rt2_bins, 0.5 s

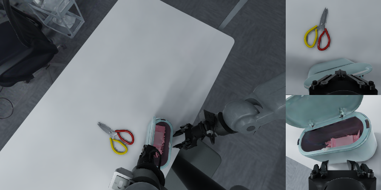R 269 -86 83, 18 58 -79, 46 -76 -46, 51. L 373 2 213, 15 -23 -96, 31 -91 27, 0. Camera 436 -37 762, 12 -18 -98, -77 -63 2

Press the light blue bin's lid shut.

0 127 128 128 128 128 128 113 91 103 114 128 128 128 255
